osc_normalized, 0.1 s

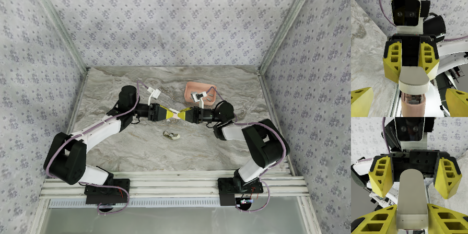R 246 -28 250, -3 99 11, 63 10 -77, 27. L 249 14 254, -6 -99 -13, -60 -7 79, 75. Camera -172 -6 948, 50 0 -86, -1 -100 0

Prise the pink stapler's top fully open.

[0.000, -0.002, 0.001, 0.002, -0.003, 0.003, 0.66, -0.002, 0.001, 0.004, 0.006, 0.000, 0.009, -0.63]
